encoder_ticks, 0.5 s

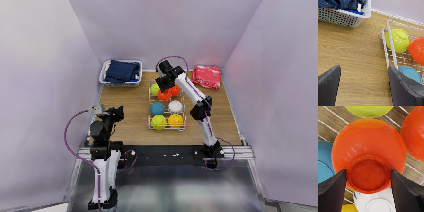R joints 36 133 141 -71 0 0, 419 -6 175, 37 26 -89, 58 -82 0, 52. L joints 2 11 35 -26 5 -22, 202 284 285, 100 -6 -4, -4 -93 37, 57. Camera -165 49 952, 49 -1 -87, -1 -100 1
2453,3561,3657,1236,2051,2048,52,2066,2175,2451,1752,2109,1802,57

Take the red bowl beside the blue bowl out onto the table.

2378,3413,3516,1285,1873,2179,11,2118,2371,2531,1771,2385,1647,56
